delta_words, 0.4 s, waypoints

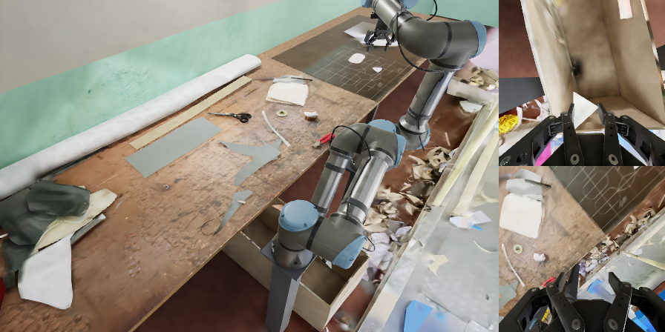R 647 605 1478, 0 100 0, 100 0 7, 87. L 378 1282 707, -14 99 -2, 81 13 57, 50. Camera 962, 0 69 72, 100 0 0

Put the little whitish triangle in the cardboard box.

R right 0 tipaway 0 open 1 L left 6 down 17 near 20 tipright 1 close 40
